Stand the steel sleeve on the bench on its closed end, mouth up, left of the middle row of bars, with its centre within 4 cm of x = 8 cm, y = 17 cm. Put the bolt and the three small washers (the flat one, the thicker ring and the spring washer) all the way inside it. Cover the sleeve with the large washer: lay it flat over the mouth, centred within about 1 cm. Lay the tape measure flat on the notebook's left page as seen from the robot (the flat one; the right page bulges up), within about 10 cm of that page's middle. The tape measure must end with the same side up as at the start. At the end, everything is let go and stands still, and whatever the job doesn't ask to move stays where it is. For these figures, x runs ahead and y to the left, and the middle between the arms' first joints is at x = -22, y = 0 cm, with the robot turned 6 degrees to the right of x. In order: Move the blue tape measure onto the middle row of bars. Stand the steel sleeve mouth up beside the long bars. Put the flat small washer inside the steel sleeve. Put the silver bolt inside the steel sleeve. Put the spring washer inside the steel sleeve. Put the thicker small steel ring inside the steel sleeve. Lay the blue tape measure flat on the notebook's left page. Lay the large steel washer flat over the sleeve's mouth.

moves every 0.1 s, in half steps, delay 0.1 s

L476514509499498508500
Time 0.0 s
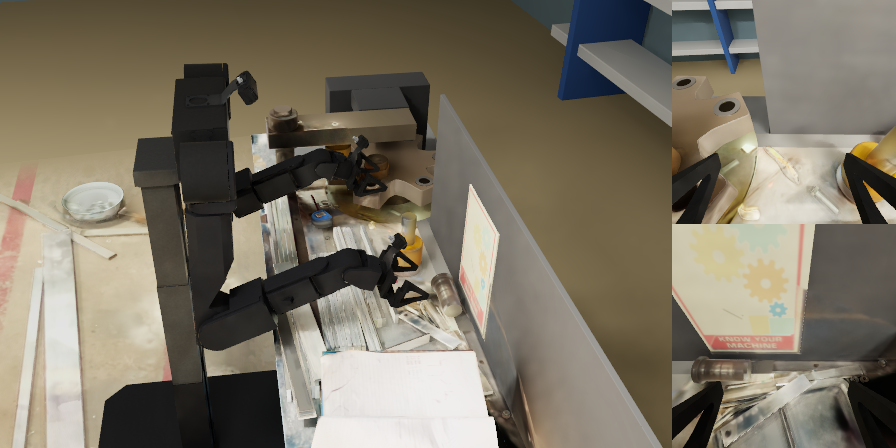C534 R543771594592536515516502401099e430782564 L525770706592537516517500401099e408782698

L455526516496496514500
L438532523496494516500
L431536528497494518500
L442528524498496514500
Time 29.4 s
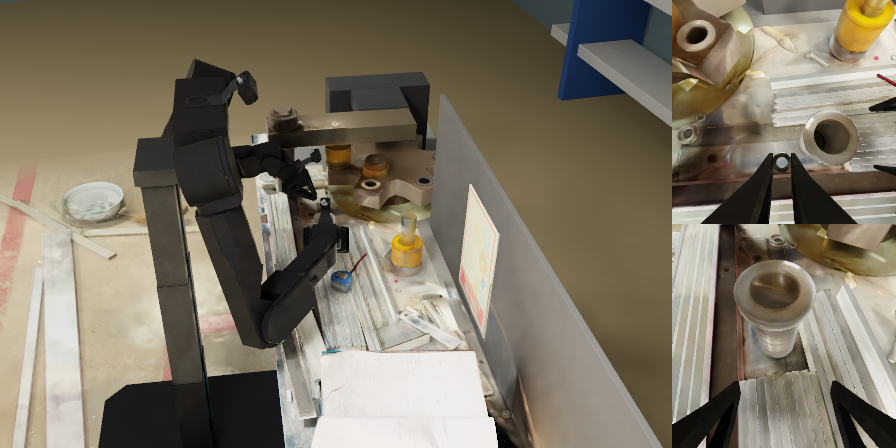C534 R491798672501568573600496503067e464775565 L480783699566575506508502400014e377765721

R580468492482494495495 L522502463
R579480487482494497488 L521504467
R575484483484492502487 L519508468
R584482482484494500493 L517512470
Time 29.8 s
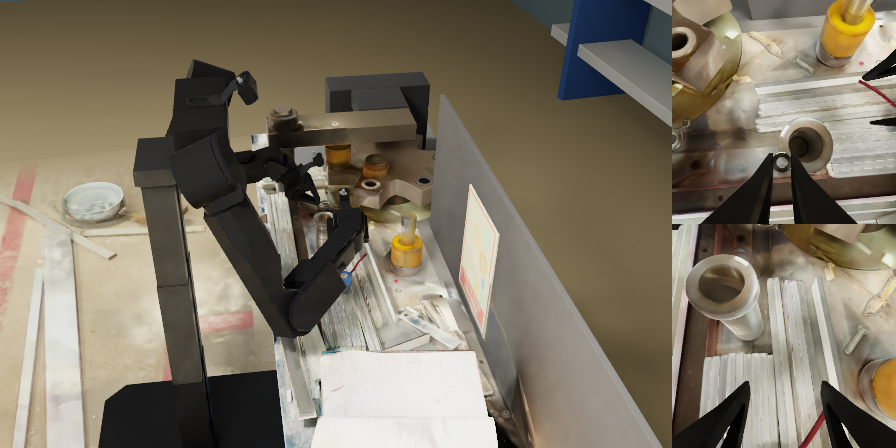C534 R504794668496578563599496511047e479768567 L482783694566575506508501400014e380769717

R581492472484494498488 L518512474
R574502464486494500488 L517512478
R573512456484496502493 L519514483
R570522448484496502500 L519512481
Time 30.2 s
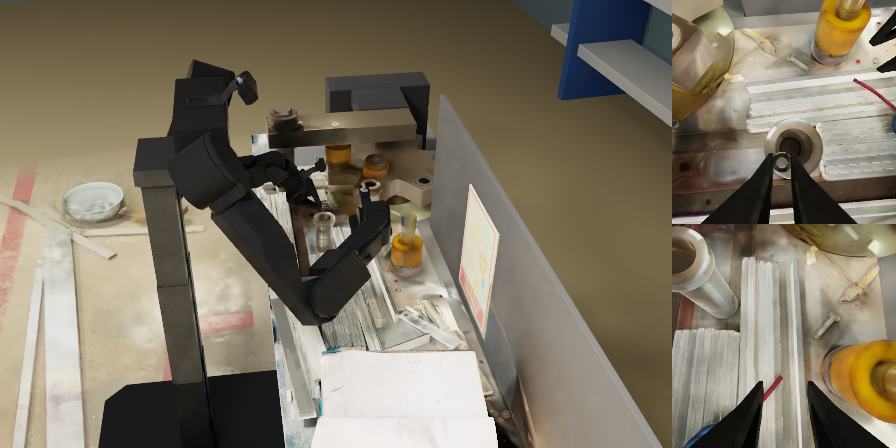C534 R517793663494584555598496517034e490760567 L483785691566575506508501400014e381771714

R566524449486496500500 L517514482
R562528449486496502500 L517512482
R556538448484496502500 L516512486
R551540453484496500500 L514508488
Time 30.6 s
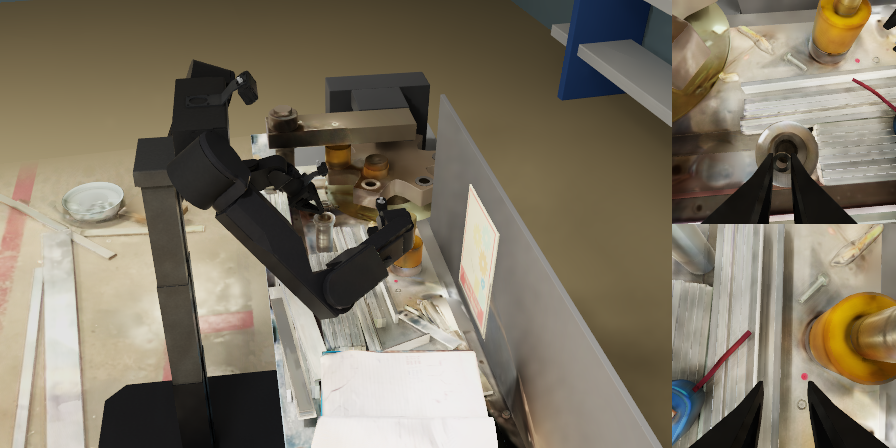C534 R528798654491588547597497524034e496753566 L485787690566575505508500400014e382772713

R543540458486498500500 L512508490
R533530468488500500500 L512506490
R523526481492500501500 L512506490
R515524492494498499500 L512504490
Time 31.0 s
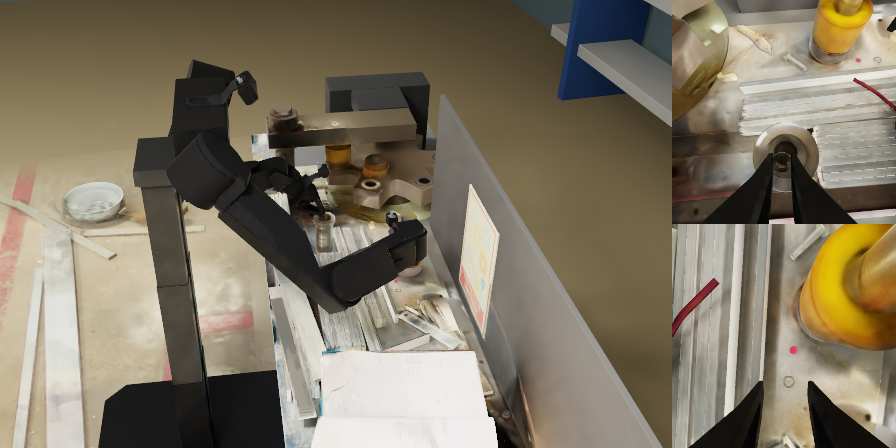C534 R533805648491591540597499526034e499750567 L485788690566575506508501400014e383772712

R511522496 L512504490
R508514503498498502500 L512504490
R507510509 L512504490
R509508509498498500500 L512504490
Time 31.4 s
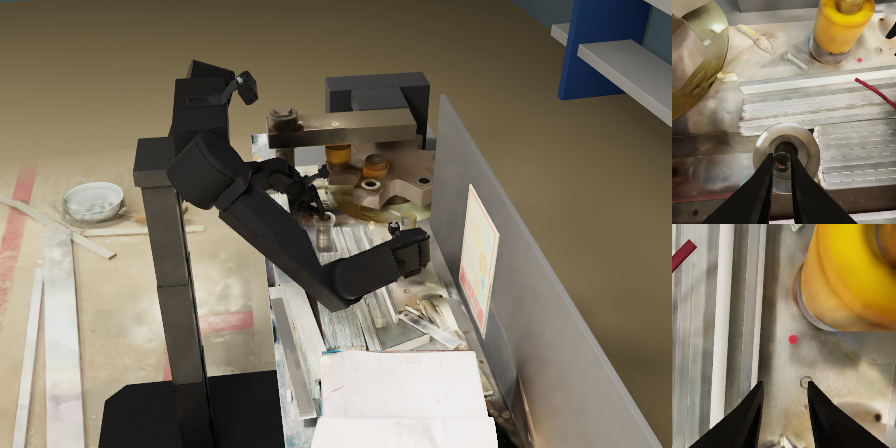C534 R534810646490592537596500527034e500749568 L485789690566575506508501400014e383772712

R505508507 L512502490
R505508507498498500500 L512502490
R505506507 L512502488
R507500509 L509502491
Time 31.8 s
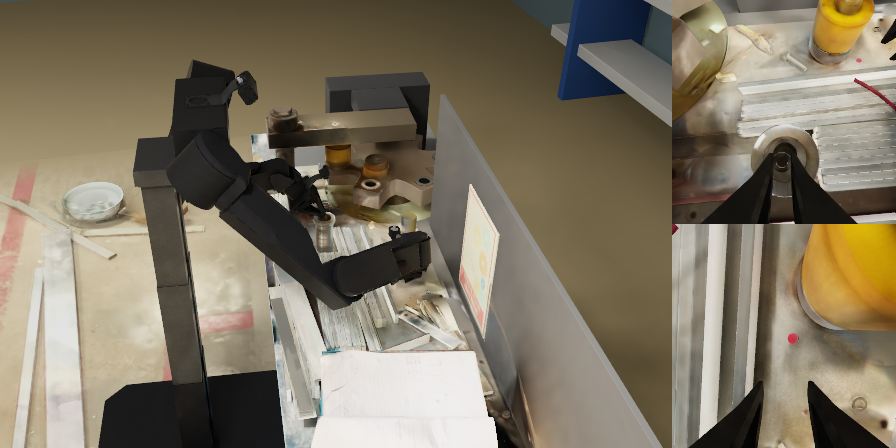C534 R534813646489593536596501527034e501749569 L486789689566575505508500400014e383773712

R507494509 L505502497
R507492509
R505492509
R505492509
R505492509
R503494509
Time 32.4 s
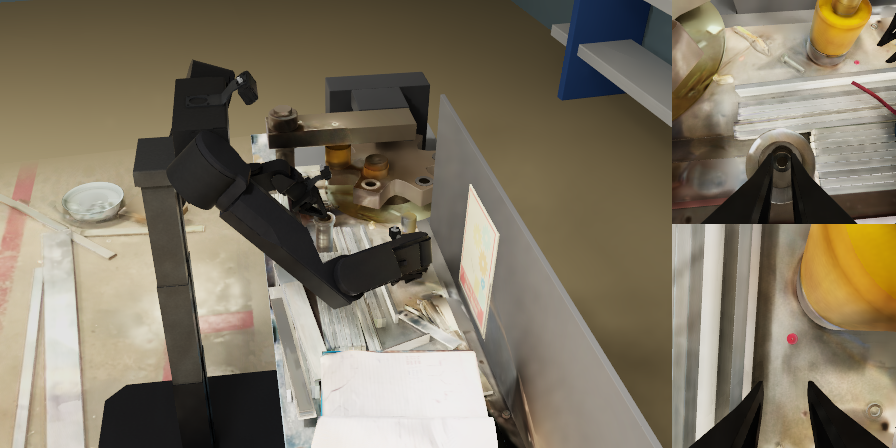C534 R535813646489593536596500528034e501748569 L487789689566575505508500400014e384773711

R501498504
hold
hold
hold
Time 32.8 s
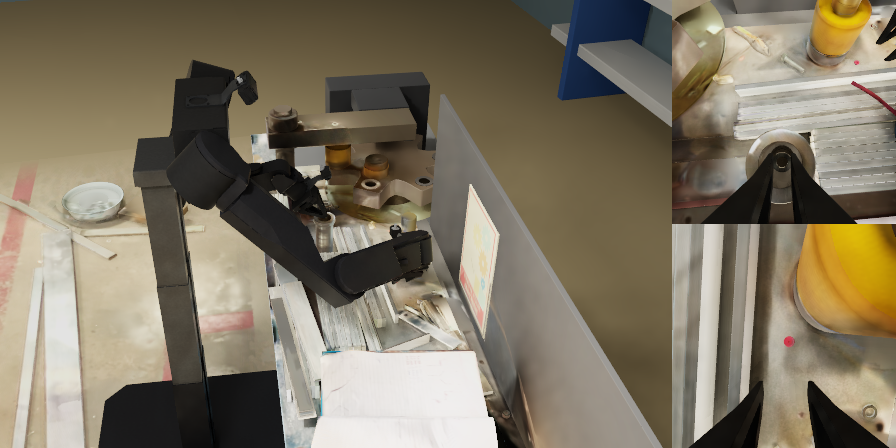C534 R535812647489593536596500528034e501748570 L487789689566575505508500400014e384773711

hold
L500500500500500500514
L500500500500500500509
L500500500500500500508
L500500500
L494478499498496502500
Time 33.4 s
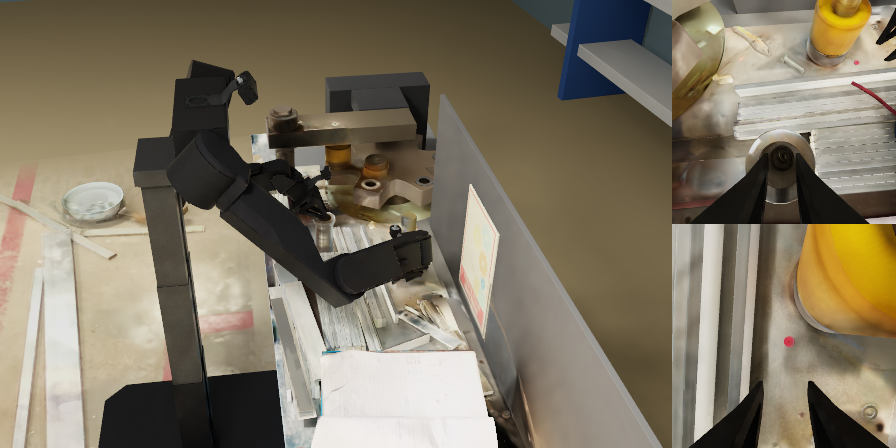C534 R535812647489593536596500528034e501748570 L487789689566575505508500400021e385774711

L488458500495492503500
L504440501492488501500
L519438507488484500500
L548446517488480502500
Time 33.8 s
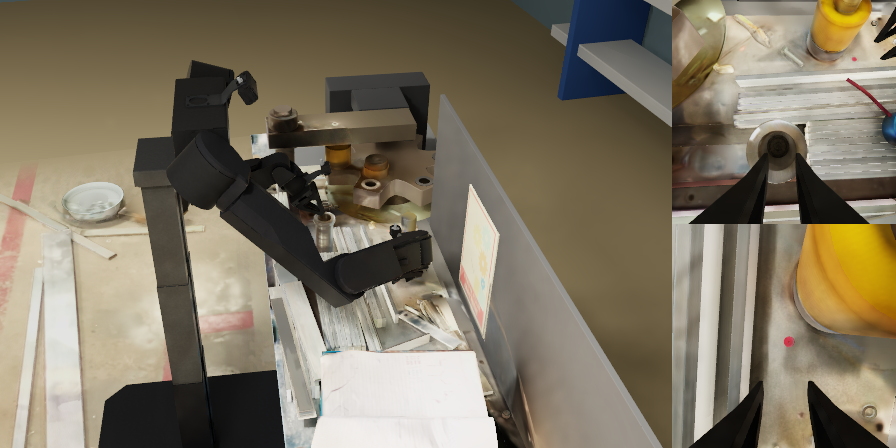C534 R535812647489593536596500528034e501748570 L486783688560580504515494401021e391776708

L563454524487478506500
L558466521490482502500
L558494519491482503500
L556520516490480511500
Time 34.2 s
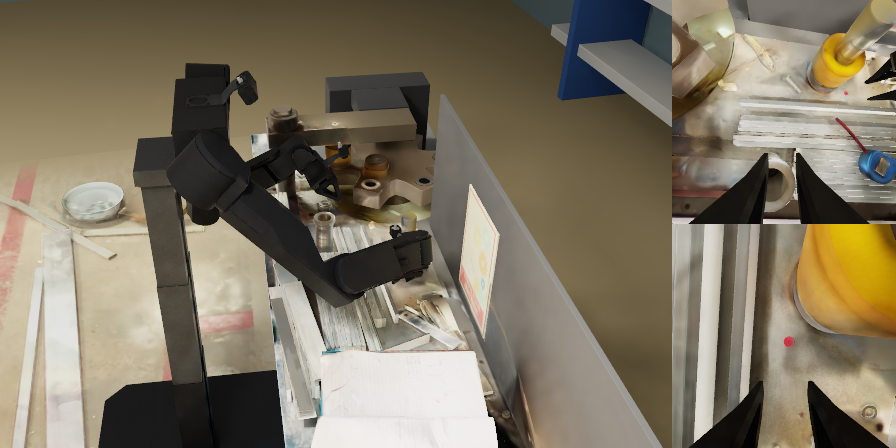C534 R535812647489593536596500528034e501748570 L497776691557582504527487405021e409779708

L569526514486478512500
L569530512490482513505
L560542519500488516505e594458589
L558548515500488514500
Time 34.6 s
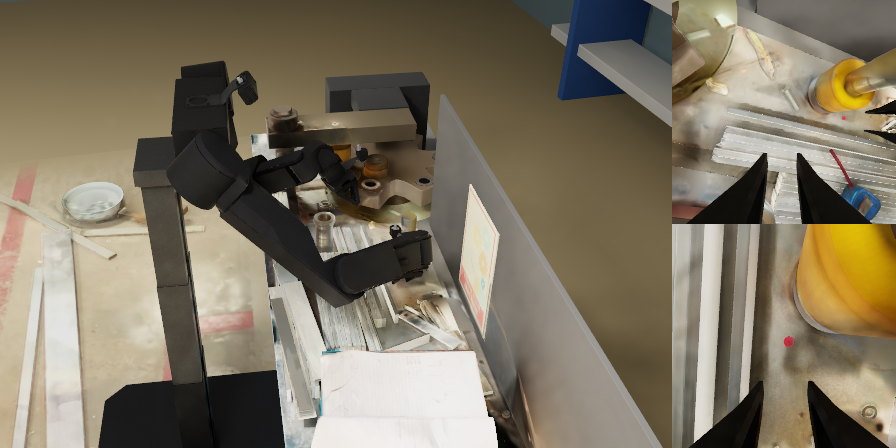C534 R535812647489593536596500528034e501748570 L511782694551586504541480411025e424777716

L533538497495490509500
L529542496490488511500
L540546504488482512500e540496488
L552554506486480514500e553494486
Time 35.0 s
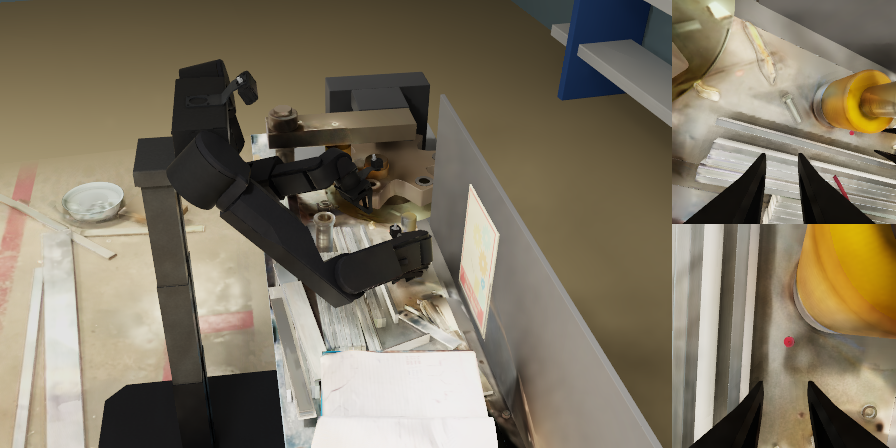C534 R535812647489593536596500528034e501748570 L518791692544590501551476417025e433775715

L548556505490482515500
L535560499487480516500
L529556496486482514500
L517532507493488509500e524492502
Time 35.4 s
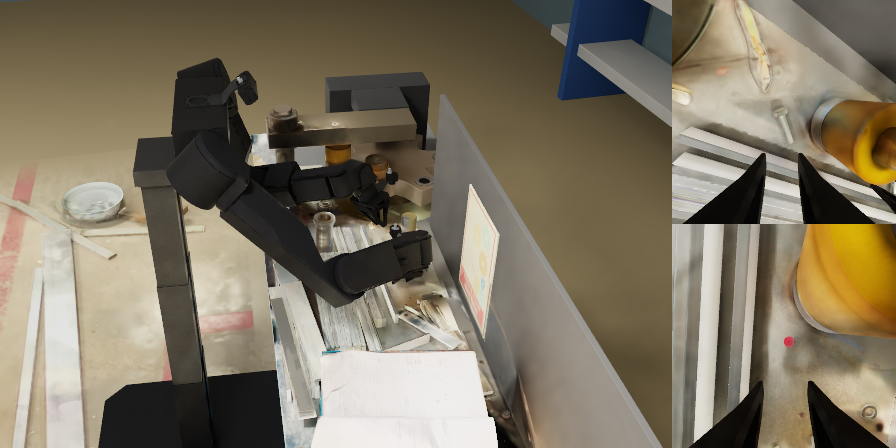C534 R535812647489593536596500528034e501748570 L527801691536593498561475425025e441775711

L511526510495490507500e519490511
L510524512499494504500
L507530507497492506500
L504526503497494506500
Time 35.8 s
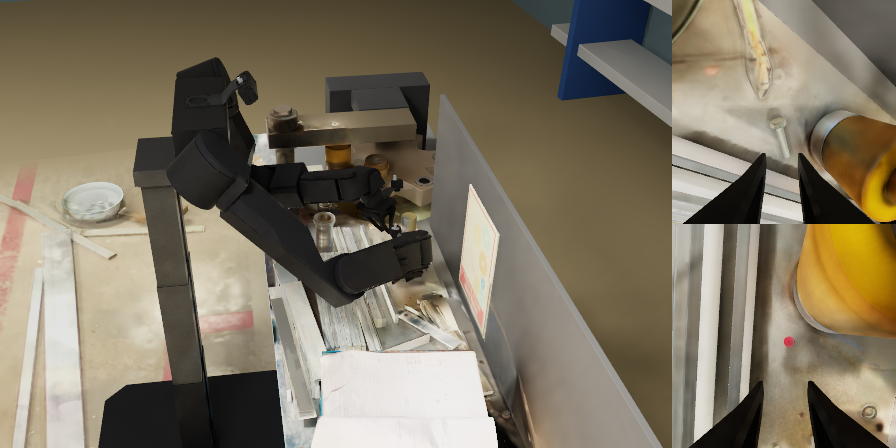C534 R535812647489593536596500528034e501748570 L529806692533594497566475430025e445774710

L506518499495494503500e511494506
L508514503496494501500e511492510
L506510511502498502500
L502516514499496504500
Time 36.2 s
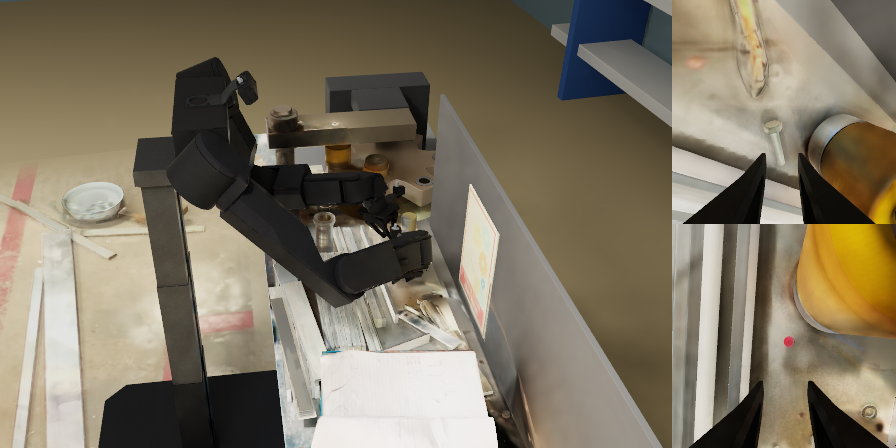C534 R535812647489593536596500528034e501748570 L530809690531595494569473432025e446774710

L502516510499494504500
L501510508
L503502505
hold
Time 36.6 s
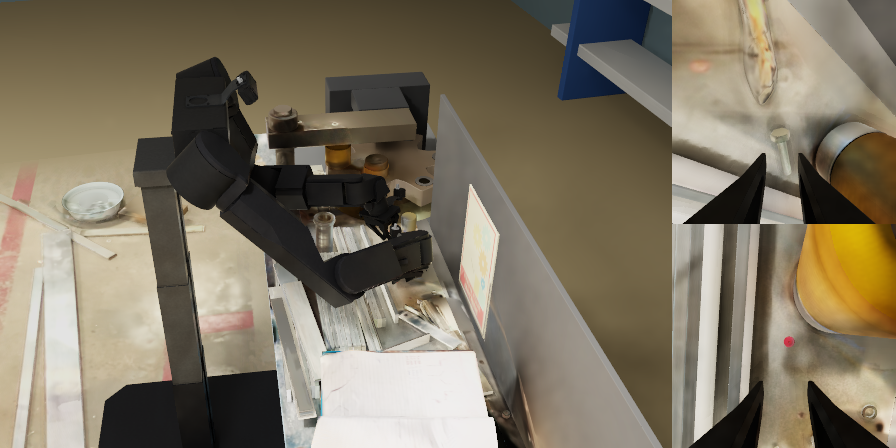C534 R535812647489593536596500528034e501748570 L530811691529595495570475433025e447773709

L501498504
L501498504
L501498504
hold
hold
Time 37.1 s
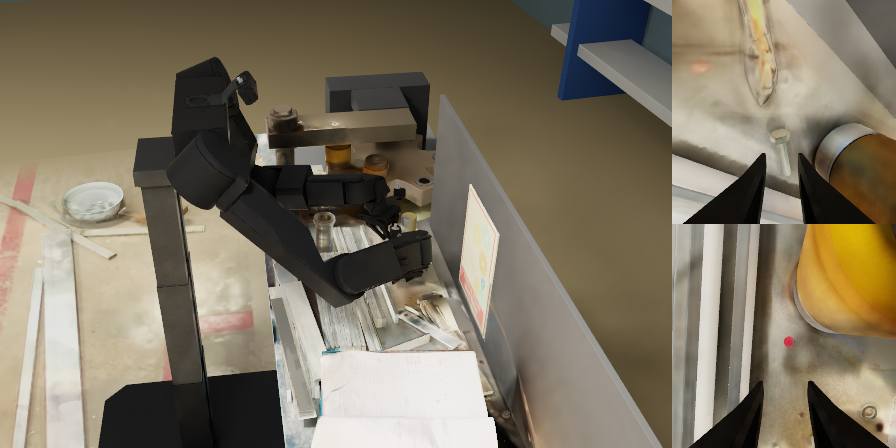C534 R535812647489593536596500528034e501748570 L531811691530595495571475434025e447774709

hold
L502512502498492500500
L506524503498486500500
L500530498498486502500
L496528497499490504500
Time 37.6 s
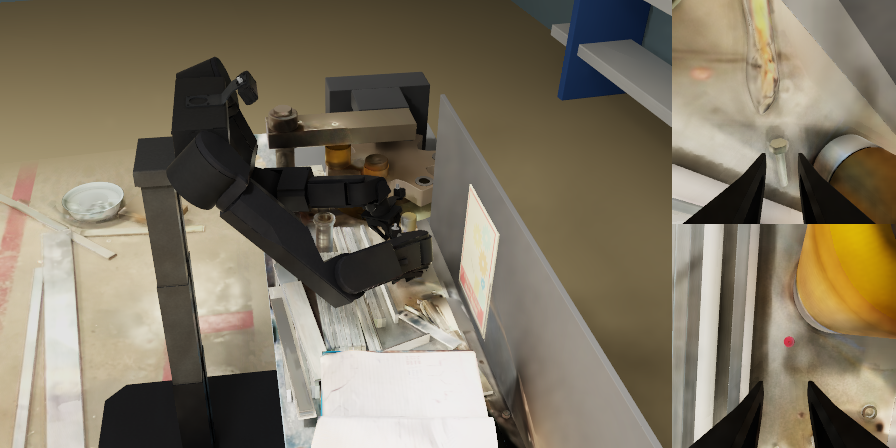C534 R535812647489593536596500528034e501748570 L533813692532595497575473439025e447774706

L494524499
L496524501
L498522500
L496522497
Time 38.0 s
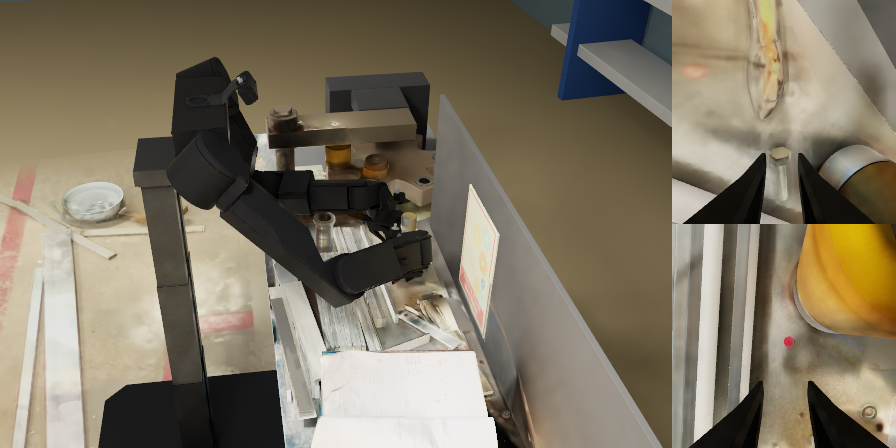C534 R535812647489593536596500528034e501748570 L533816692531595498576474441025e448775704

L498522498
L496516499
L494510499
L494508499
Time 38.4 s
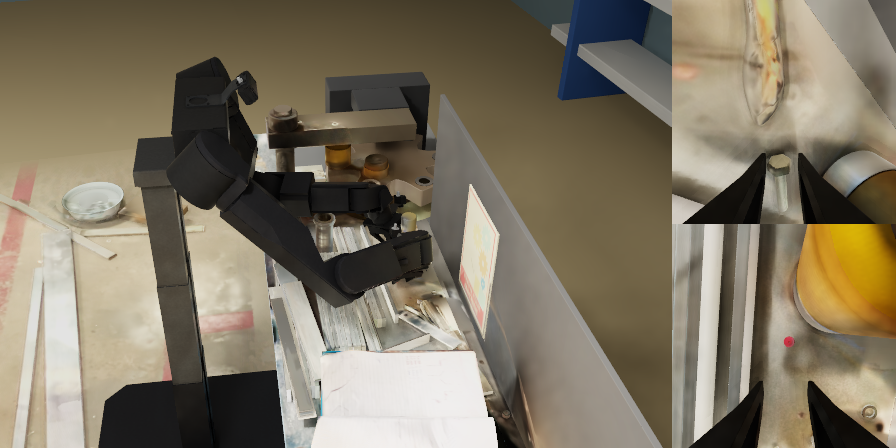C534 R535812647489593536596500528034e501748570 L534818692531595498576474441025e448775703

L494508501
L494508499
L494508501
L494508499
L494508501
L494508499
L494508499500500502475
L494508501500500502475
L494508499500500502484
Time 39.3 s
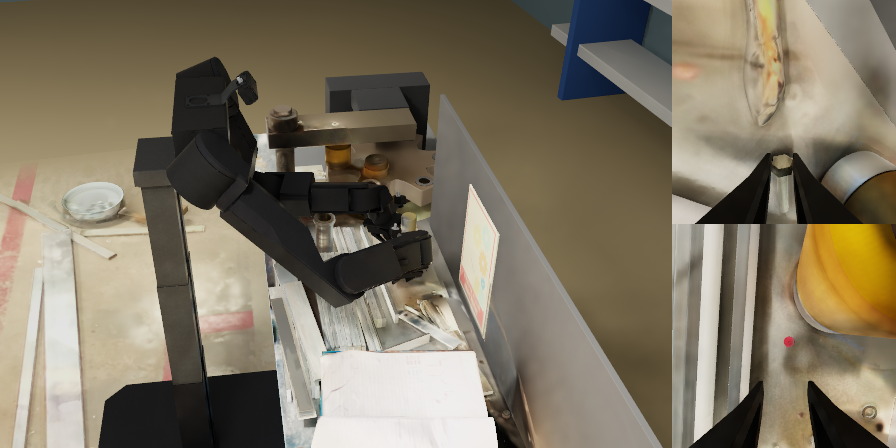C534 R535812647489593536596500528034e501748570 L533818692531595498576474441017e448775703

L496506499500500500484
L496504499500500500484
hold
hold
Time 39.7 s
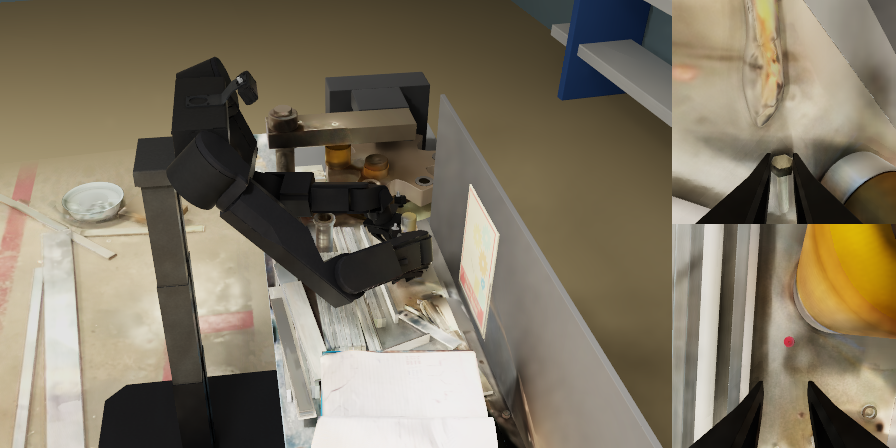C534 R535812647489593536596500528034e501748570 L534818692531595498576474441017e448775703

hold
R510496499498504500500 L496492501
R523492497498508500500 L494480501
R531488498500512500500 L496470501
R533486499500512500500 L499464504
R539482498500514500500 L497452508509506491490
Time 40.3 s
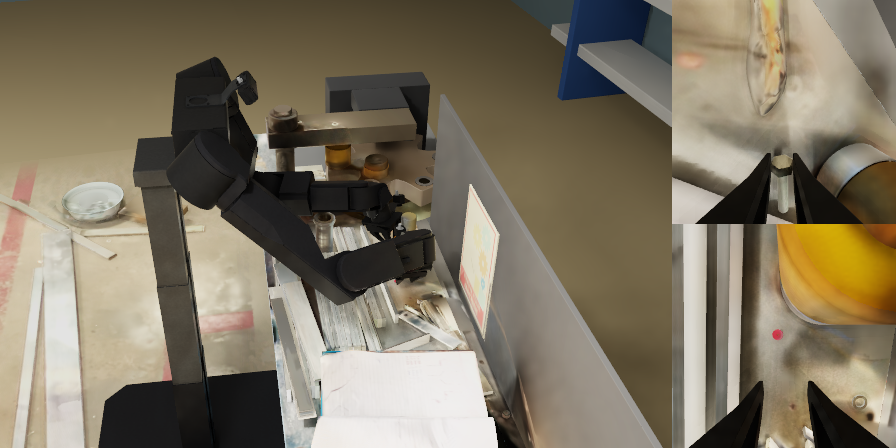C534 R539812645492594533597500523034e503746571 L532815691529596496577474442017e447775704

R545476499500516500500 L497438510516510484490
R547474499502518500500 L487430506522514477490
R545478499502518500500 L473432504526516476490
R536488499504516503500 L465434501526518478490
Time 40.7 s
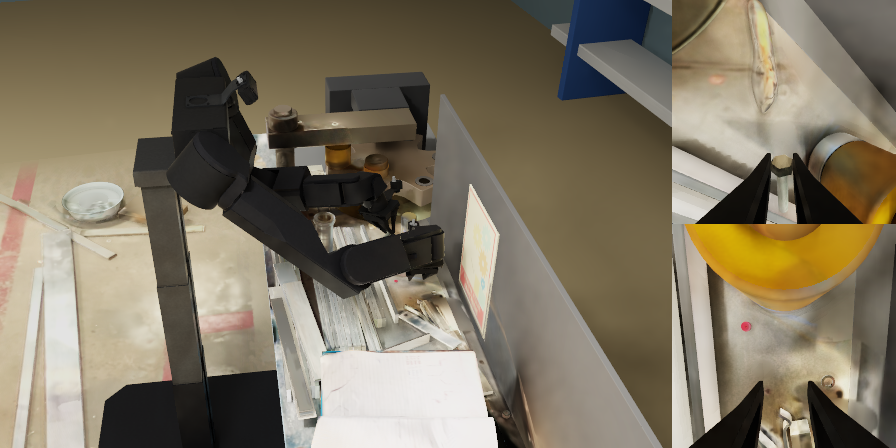C534 R548808645496594533599500513034e505744573 L530804694540591508570475434017e444774709

R532494501506514503500 L465430501524520475490
R530498500504514501500 L463428503524520475490
R529502496500514500500 L455430501524518477490e464488553
R519502497500510500500 L468452497515512484490
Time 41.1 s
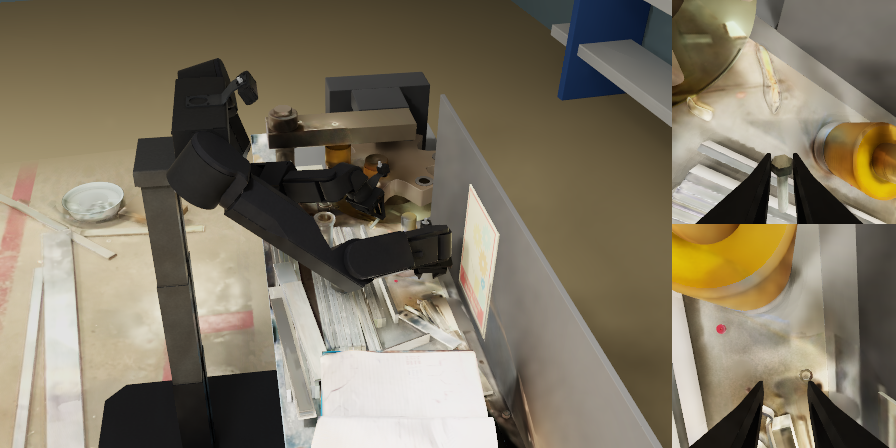C534 R553808645498594534600500505034e506742575 L523792695555582518559478423017e437774716

R516504498500508500500 L462456494515514484490
R518506499500510500500 L448454494519514481490
R516506500498510500500 L445464492514514486490
R512504500498506500500 L441472489514512488490
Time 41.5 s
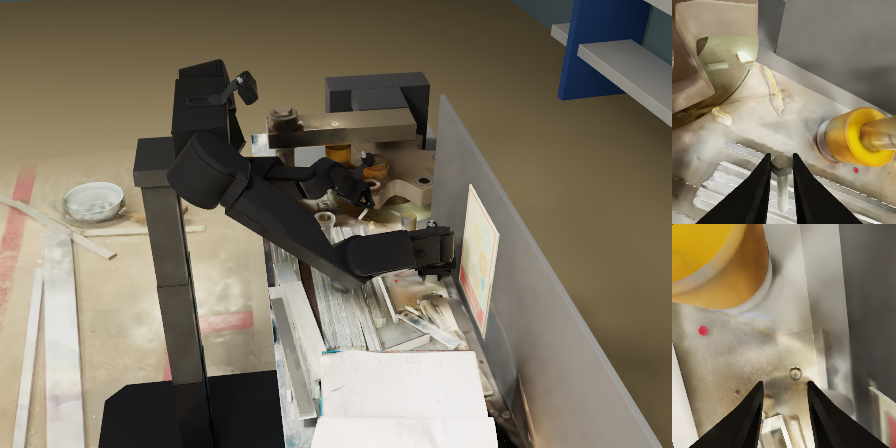C534 R556809645500594533600500500034e507741577 L515785695564574523552481416017e430773722

R510504501496504501500 L437468487519510483490
R510504499496504501500 L430478480514512486490
R506504501496504499500 L428486479512514488490
R503506496494502499500 L430480484516512484490
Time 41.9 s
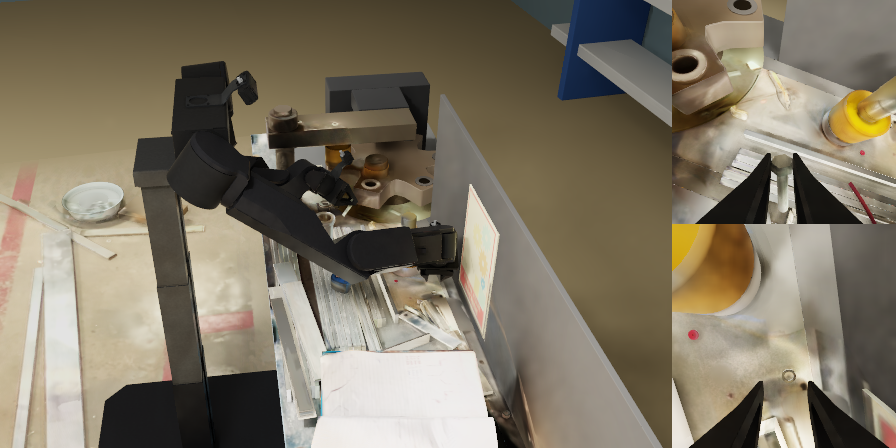C534 R557810645501595531600500497034e508740579 L504780693573562528545486412017e419773724

R501508496 L424486481516512486490e419498502
R498506500 L452498481505508495490e446500496
R500504500498502502500 L458498486505506497490
R502504500 L465486489510508489490
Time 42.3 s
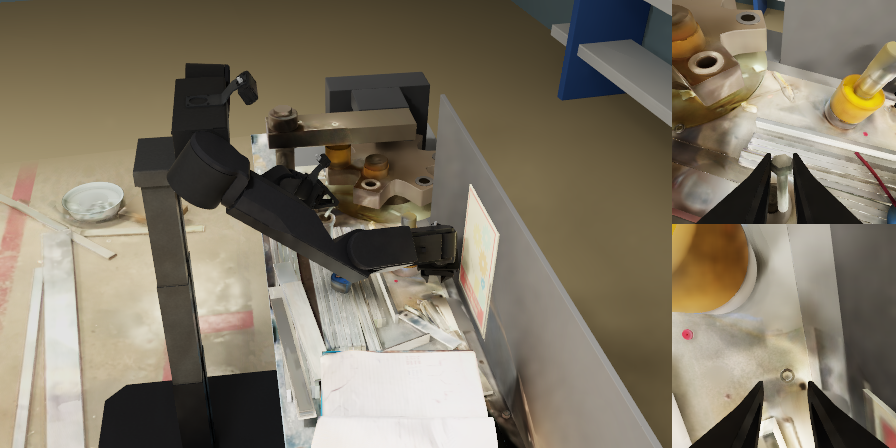C534 R557811645501596529600500497034e508739580 L494778691579554530541492409017e407773724

L456494485507508493490
R500502498 L459502490507506497490
R500504498 L471494490505506495490
R501504496 L477492493505506495490
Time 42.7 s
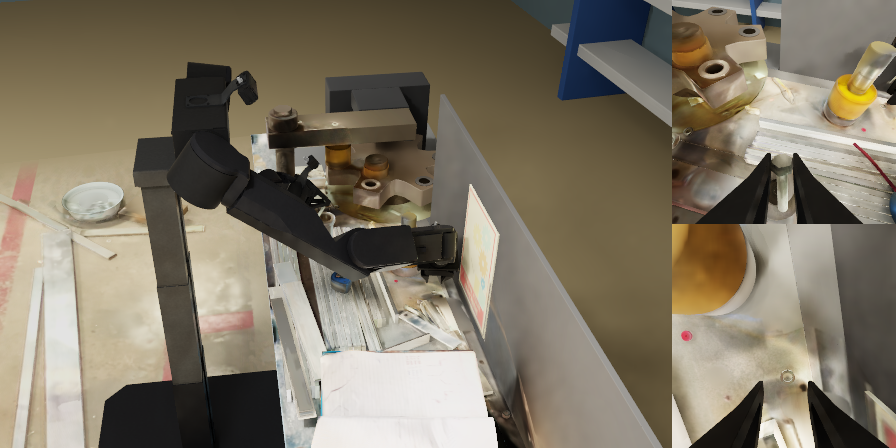C534 R557811645500596529600501497034e508739581 L488778690582548531537495407017e402772725

R501506496 L479496495505506495490
R500506498 L481496495507506495490
R500506498 L479498495507506497490e473492502
R500504500 L479500493507506495490e471494502
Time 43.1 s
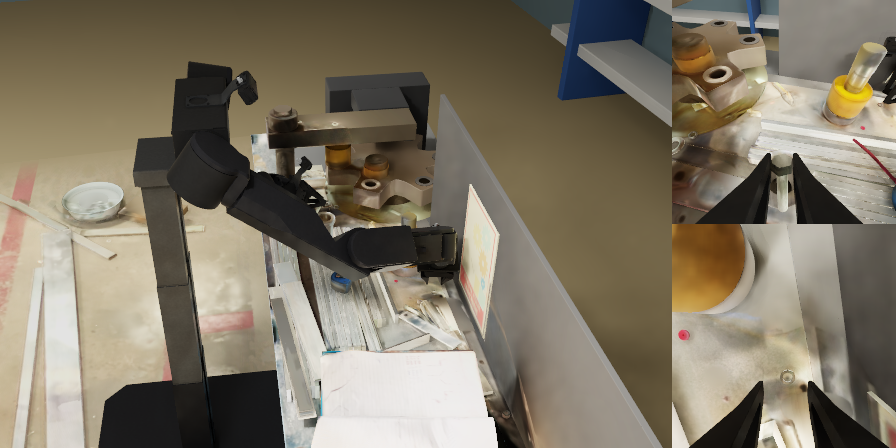C534 R557812645500596529600501497034e508739581 L485778689585543530534498406017e399771725

R500504500 L480502497505502497490
L490500499
L494500497
L494500497
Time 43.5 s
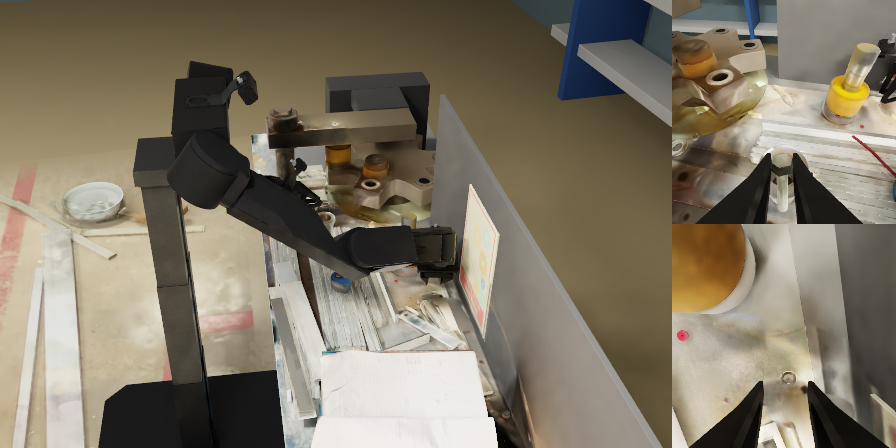C534 R557813645500596529600501497034e508739581 L483778688586541531534499406017e396770725

L494500497
L496500499
hold
hold
hold
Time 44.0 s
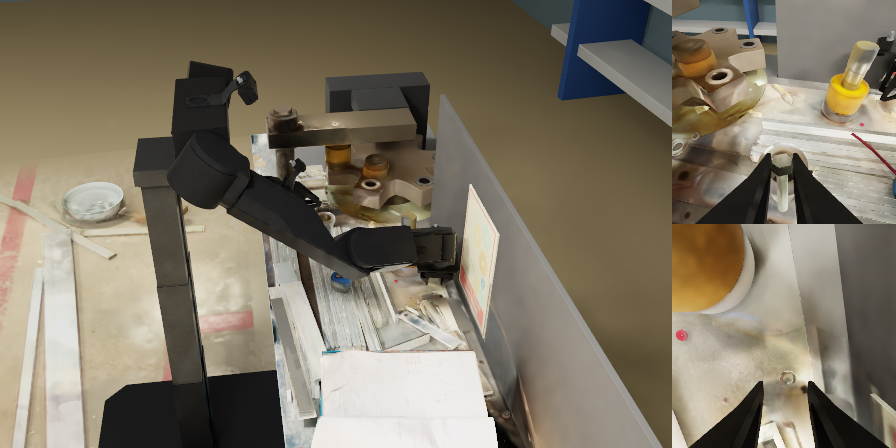C534 R557813645500596529600501496034e508739581 L483778688586541530533499406017e396770726

hold
L508498503504500484490
L515496508511500469490
L515508508515502470490
L519508509515502470490
R502508500 L521504511515500468490e487502490
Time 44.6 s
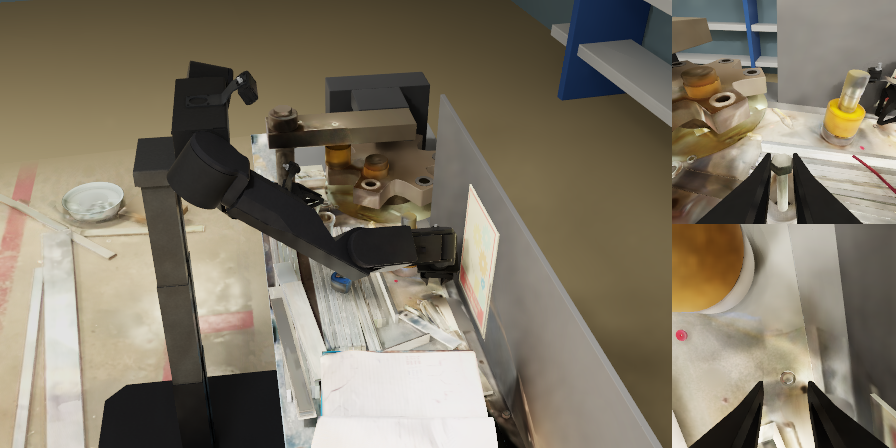C534 R557813645500596529600501496034e508739581 L485776690593516532533498406017e395769727

R502516500504500499500 L522504513515498468490e482506483
R500520498 L510522516508494485490
R497520493502500500500 L504536503
R497518495502500500500 L502532502
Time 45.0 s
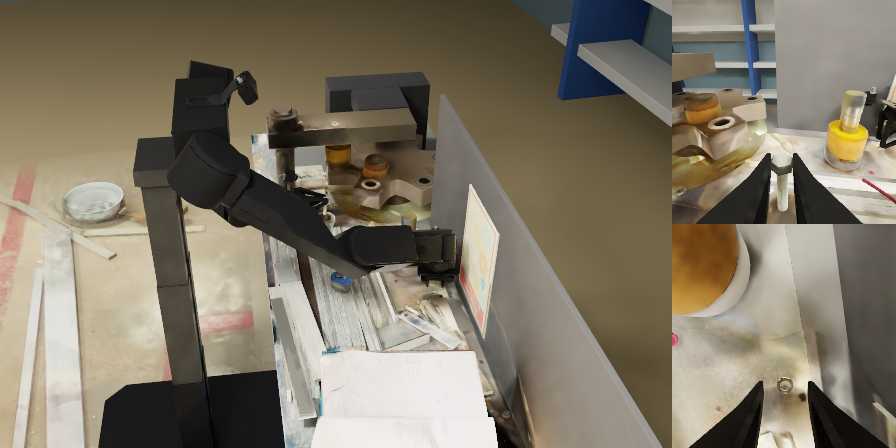C534 R558816645501595532600500497034e508739582 L487778690595500531531500405017e394769726

R498510498 L502518502
R496510497502500502500 L502514502
R498510500 L502514502
R498510498 L502520502
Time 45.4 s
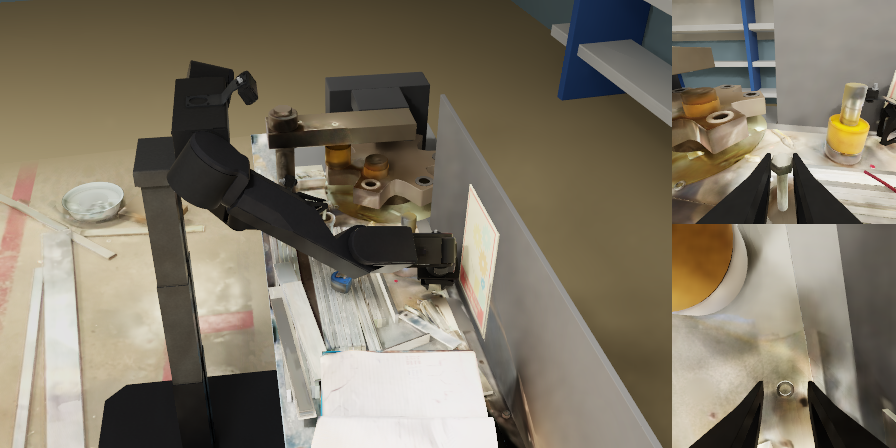C534 R558818645502594533600500497034e509739583 L487781690595500531531501405017e393770725

R500508498502500500500 L504520501
R500508500 L504520501
R499506496 L504516503
L501510504
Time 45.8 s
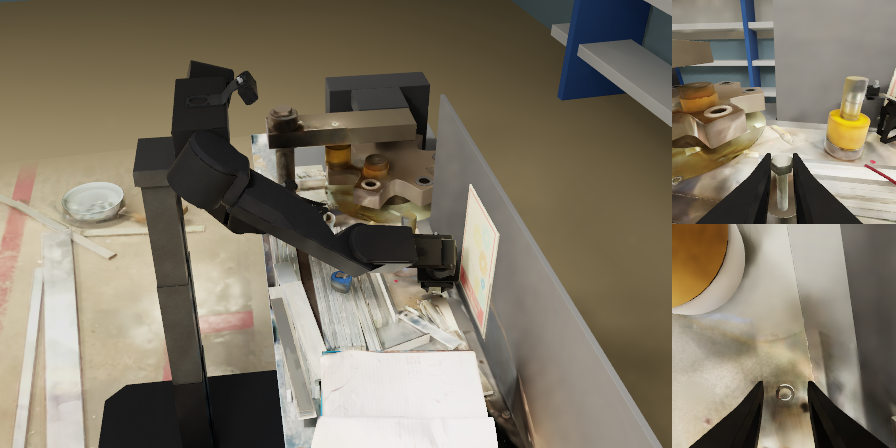C534 R558819645502594534600500497034e509738584 L487784690595500531531501405017e392770724

L502504502
L504502503
L504502503
L504502503
hold
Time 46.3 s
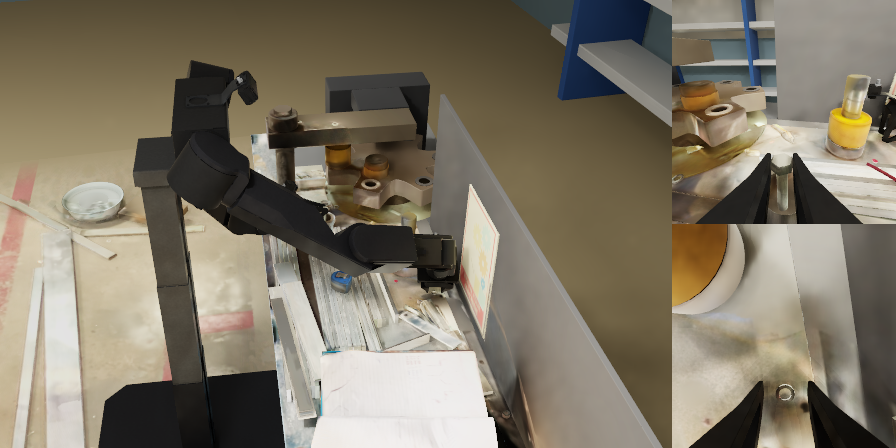C534 R558819645502594534600500497034e509738584 L487785690595500532532500405017e392770723

hold
hold
hold
R500502498500500500466 L500498500498500500516
R500504498500500500466 L500498500500500500516
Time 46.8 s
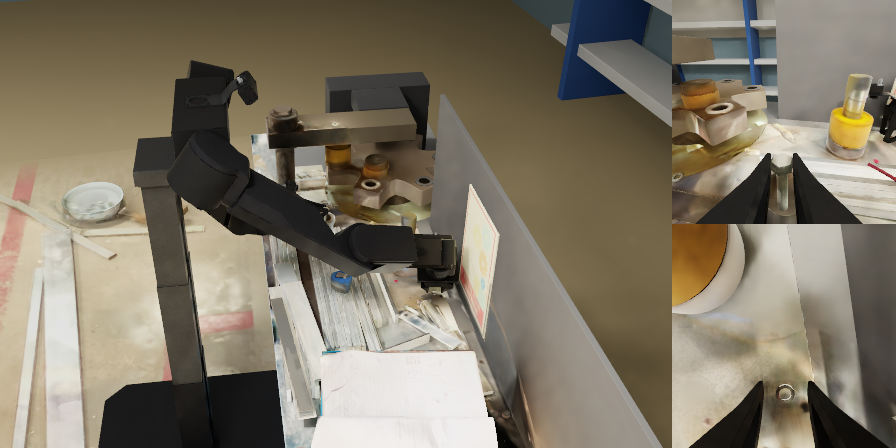C534 R558819645501594534600500497020e509738584 L488785691595501532532500405018e392770723

R500502500502500500480 L500496500500500498514
R500502498500500500488
R500502498500500500488 L492482499497498504500
R500502498500500500488 L482466497495496509500
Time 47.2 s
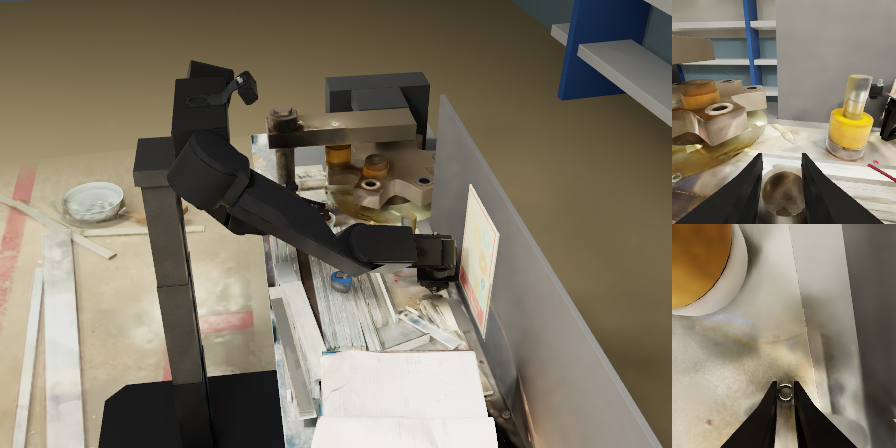C534 R558819645501594535600500497013e509738584 L487785692594503534534501406031e392770724

L477448507488496512500
L475450521483496520500
L481456550485494522500
L489466561483494522500
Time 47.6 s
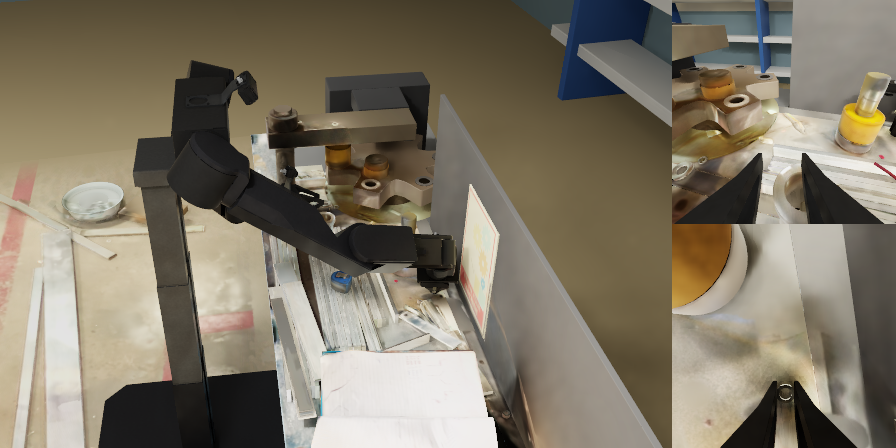C534 R558819645501594535600500497013e509738584 L483779696590522538540497408031e392768727

L497470548492496511500e485474530
L506482553493496507500e482476526
L501508563487490516500
L502504565494492515500
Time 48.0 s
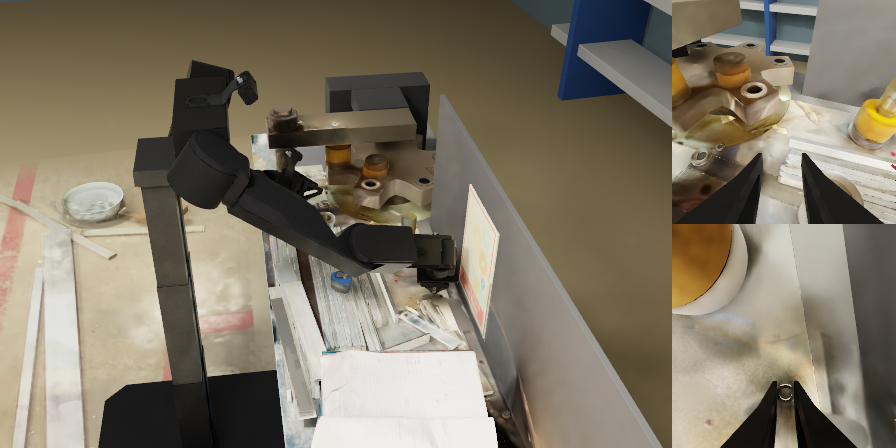C534 R558819645501594535600500497013e509738584 L482779706584538539544494410031e391762735

L512504569494494513500
L516514567494494515500
L518510571496492514500e502474529
L524516570494492513500e507482521
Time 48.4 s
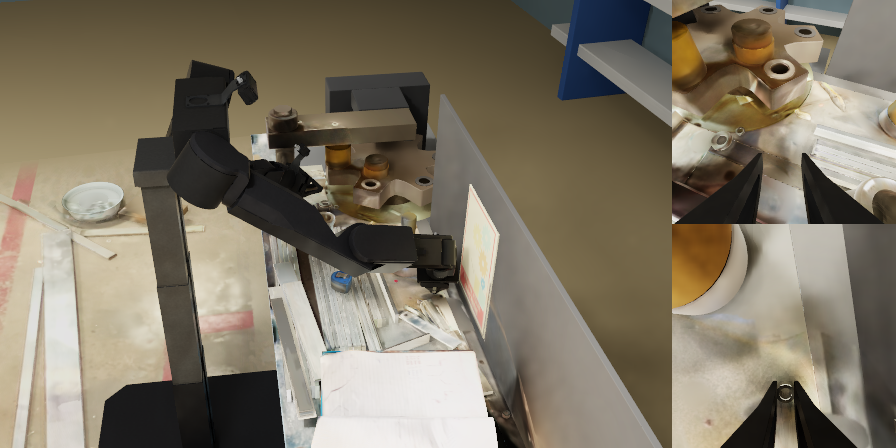C534 R558819645501594535600500497013e509738584 L483784718576552539549494413031e391757741

L524528572493490517500
L524528570498490516500
L528528569496490516500
L525540562493490519500
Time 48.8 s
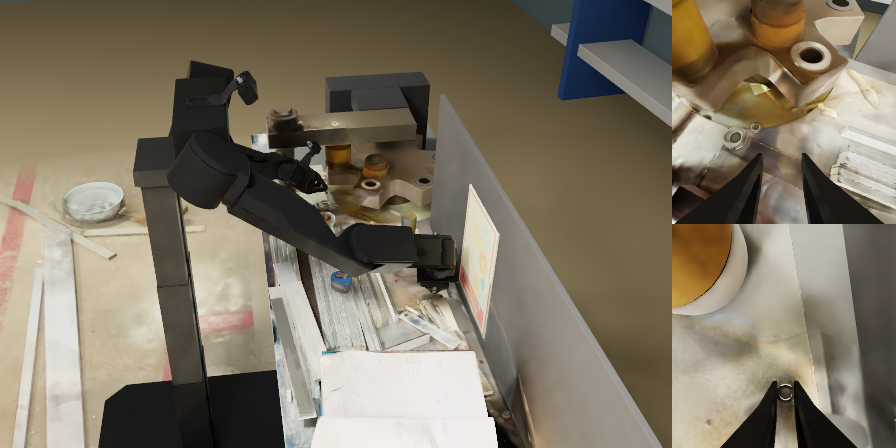C534 R558819645501594535600500497013e509738584 L485792728565566538555494417031e392754745

L523530560498492514500
L524532556496490516500
L521538550493490519500
L527532549496492516500
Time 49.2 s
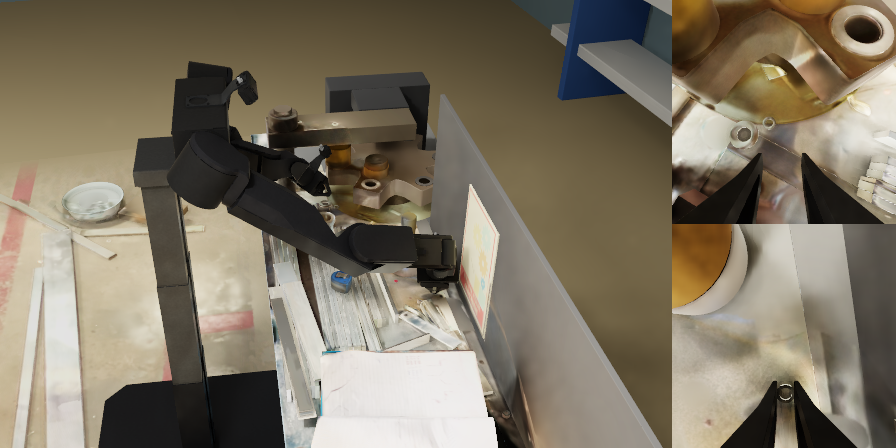C534 R558819645501594535600500497013e509738584 L488802736553577536560496420031e397753747

L520528539498494512500
L516524531501494508500
L515520522499496506500
L514516514
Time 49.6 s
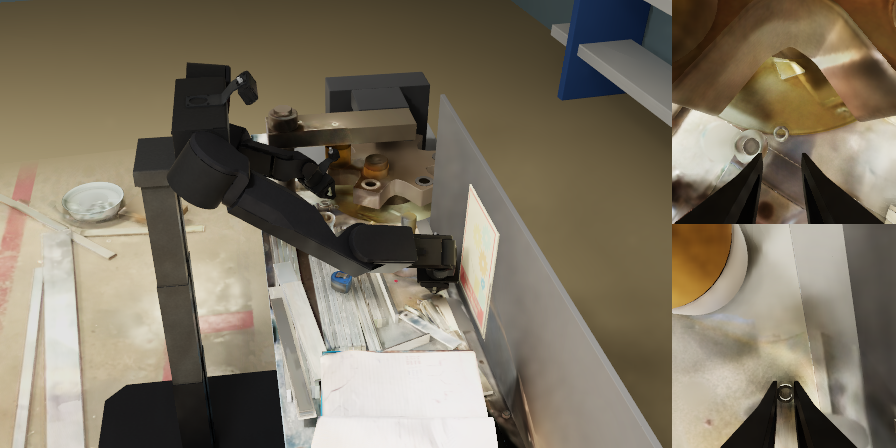C534 R558819645501594535600500497013e509738584 L490807742546581536563499423031e401754747

L512514512499498504500
L511514506
L515508506498498502500e511510494
L512512504
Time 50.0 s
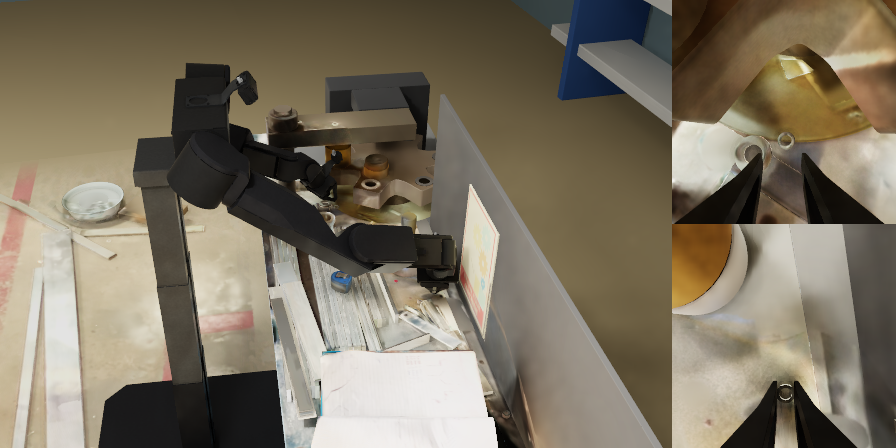C534 R558819645501594535600500497013e509738584 L490811743542584535564500423031e403754747

L513512508500498502500
L512504512
L513496508
L510494503
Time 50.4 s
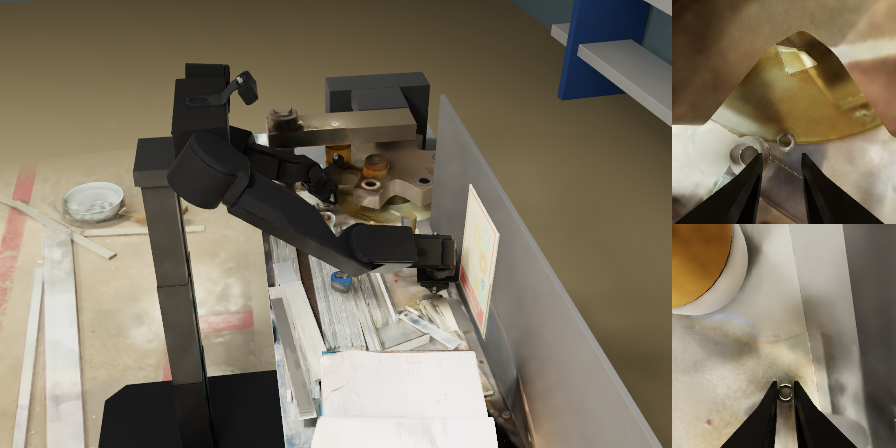C534 R558819645501594535600500497013e509738584 L491813744541585535565500424031e404756746

L510494503
L510494503
L510494503
L508496503
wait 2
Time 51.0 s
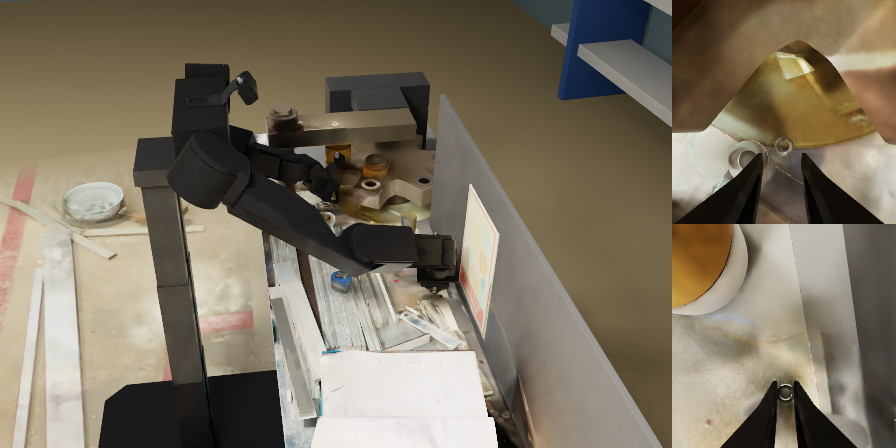C534 R558819645501594535600500497013e509738584 L492812744541584535565500424031e404756746

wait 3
L506510501
L510520503
L509524505
L506524501
